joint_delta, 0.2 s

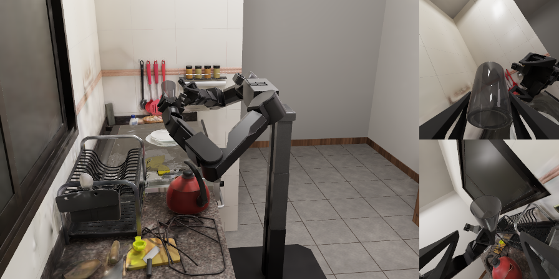R joints -43 56 45 -136 -115 -13 -10, 481 -105 378, 61 73 31, 69 -29 -67, 99. L joints 59 -35 -58 104 43 -17 21, 525 -5 389, 8 -88 47, -83 -32 -46, 60. Torso joints 34. Base. Camera 523 1862 858, -9 -94 -34, -100 10 0

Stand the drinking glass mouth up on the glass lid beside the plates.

R498499499500499500500501 L500501496497499501500493 B500500500
